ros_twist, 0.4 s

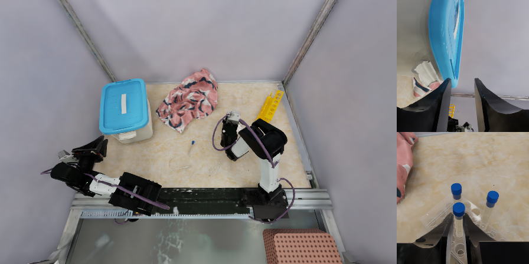R 405 -181 75, 96 -26 -9, -26 -97 -1, 11. L 216 423 215, 100 5 -7, 7 -1 100, 28. Camera -108 -23 859, 48 3 -87, 0 -100 -3

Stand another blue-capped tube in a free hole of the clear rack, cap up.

right_twist: {linear: {x: 0.002, y: 0.001, z: 0.003}, angular: {x: 0.01, y: -0.01, z: -0.01}}
right_gripper: {position: 0.025}
left_twist: {linear: {x: 0.000, y: 0.000, z: 0.000}, angular: {x: 0.00, y: 0.00, z: 0.00}}
left_gripper: {position: 0.029}
